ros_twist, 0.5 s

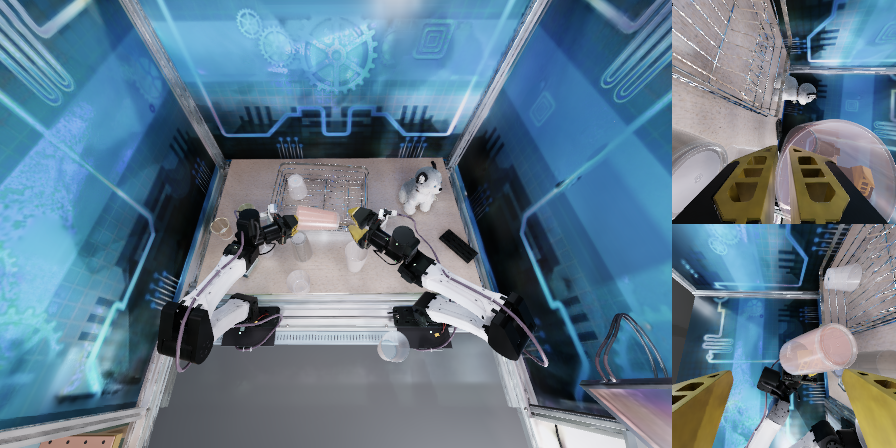R 241 -48 274, 64 76 -3, 1 -5 -100, 92. L 277 127 202, 53 -80 -29, 16 -25 96, 8. Camera -170 -1 953, 51 0 -86, 0 -100 0

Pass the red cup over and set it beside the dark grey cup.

right_twist: {linear: {x: 0.001, y: 0.000, z: -0.001}, angular: {x: -0.01, y: 0.00, z: 0.00}}
right_gripper: {position: 0.093}
left_twist: {linear: {x: 0.005, y: -0.003, z: -0.023}, angular: {x: -0.21, y: -0.06, z: -0.01}}
left_gripper: {position: 0.000}
